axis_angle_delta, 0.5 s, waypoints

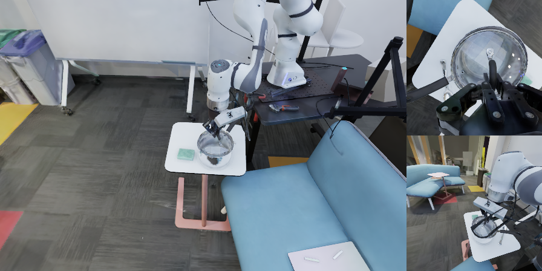R 468 341 158, 0 -1 -100, 93 36 -1, 13. Camera 662 1035 873, -13 -69 -71, -98 19 0

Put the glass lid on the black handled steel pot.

position: 0.2 0.3 -0.9; rotation: 0.85 -0.46 -0.24 0.3; gripper: 0.0
